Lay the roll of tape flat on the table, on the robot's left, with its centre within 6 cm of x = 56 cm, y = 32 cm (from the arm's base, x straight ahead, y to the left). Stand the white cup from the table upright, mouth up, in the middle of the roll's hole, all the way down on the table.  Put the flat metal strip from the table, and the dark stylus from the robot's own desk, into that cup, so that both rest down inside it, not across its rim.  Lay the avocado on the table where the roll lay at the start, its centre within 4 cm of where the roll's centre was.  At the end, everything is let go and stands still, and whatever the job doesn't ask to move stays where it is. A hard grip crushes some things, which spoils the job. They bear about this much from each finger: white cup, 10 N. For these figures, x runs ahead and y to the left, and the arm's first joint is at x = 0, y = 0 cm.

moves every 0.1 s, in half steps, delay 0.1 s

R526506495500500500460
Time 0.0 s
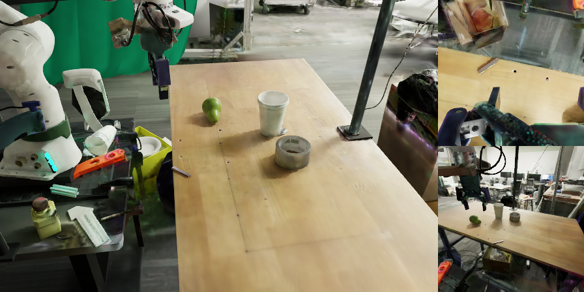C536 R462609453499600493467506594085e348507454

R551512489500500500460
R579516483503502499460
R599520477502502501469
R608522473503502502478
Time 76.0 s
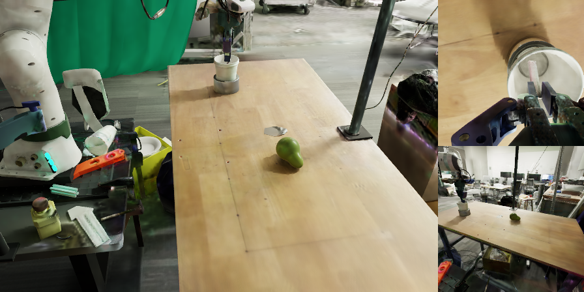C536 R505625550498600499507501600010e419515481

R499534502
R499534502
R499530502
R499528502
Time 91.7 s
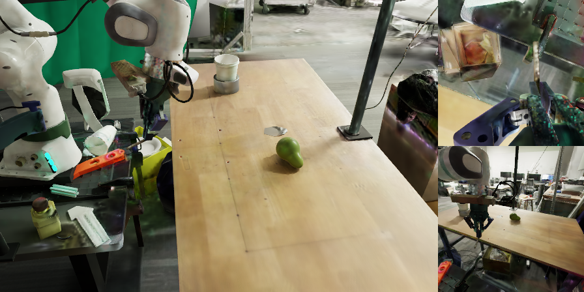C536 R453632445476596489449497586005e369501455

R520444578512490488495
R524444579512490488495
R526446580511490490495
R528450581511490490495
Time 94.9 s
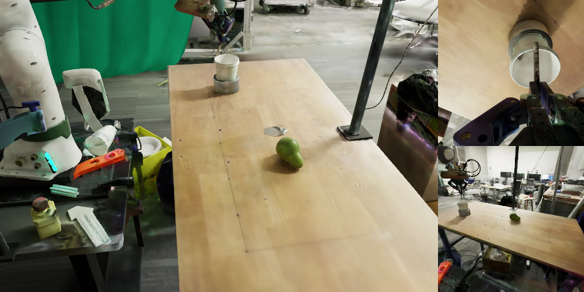C536 R502604545523593528424499565005e393503468

R537558565506498494495
R528580543
R519590523
R512584515
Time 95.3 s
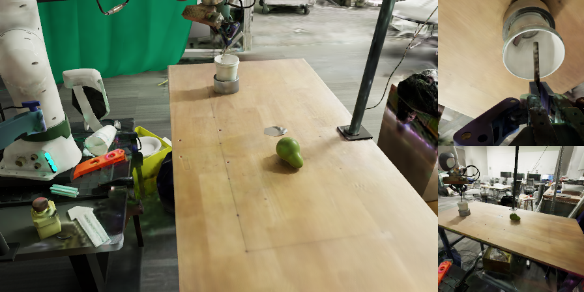C536 R506612554525592531423500564005e402506473

R507568511
R504554509
R501542506
R500534504
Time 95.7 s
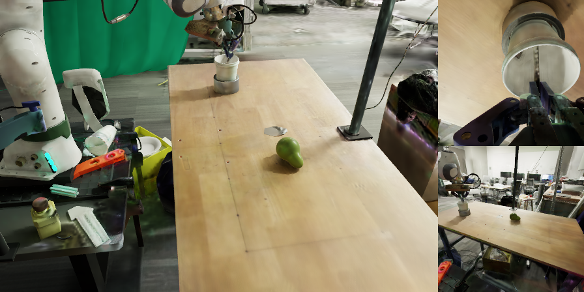C536 R508623555525592531424499565005e408509477

R498530503
R496526502
R497520501
R496518500
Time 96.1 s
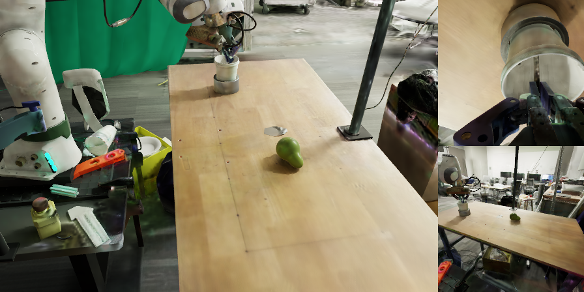C536 R508628555525592531424499565005e411510478

R496518500
R496520500500496496495
R496516500500496496495
R495512497500496496495
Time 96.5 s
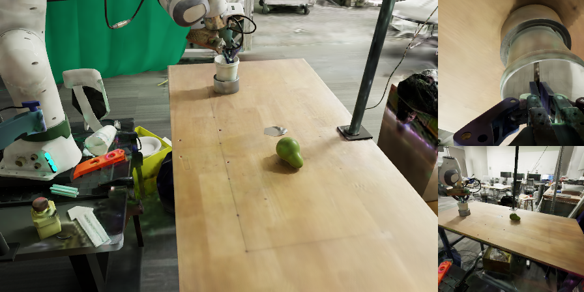C536 R508630556525592531424499565005e412511479

R493508496498496496495
R493504496498496496514
R493502496498496496508
R493502496498496496507
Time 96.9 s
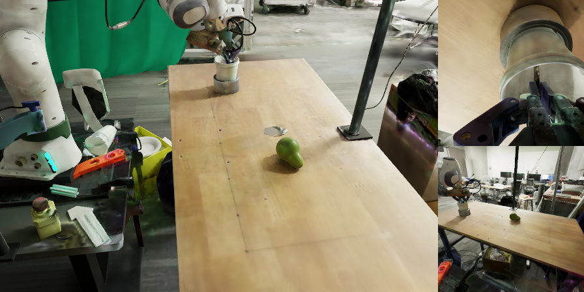C536 R508631556525592531424498565010e413511479

R494502494
R496502495
R497500493
R499498494
